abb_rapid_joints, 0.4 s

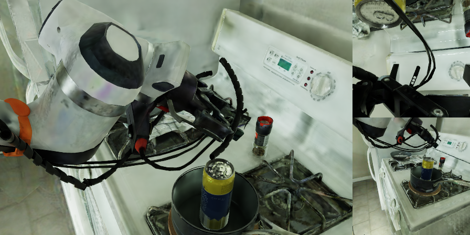R joints 23 -19 -26 -138 -78 153 86, 592 -63 251, 71 -38 -60, 48 88 1, 88. Camera 216 -362 594, 51 63 -58, 78 -63 0
MoveAbsJ [23.4,-19.1,-26.2,-138.1,-78.1,153.4,86.3], vmax, fine, tool0;
g_MoveTo 88.4;

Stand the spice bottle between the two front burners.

MoveAbsJ [29.9,-3.1,-31.0,-124.3,-49.0,155.7,62.1], vmax, fine, tool0;
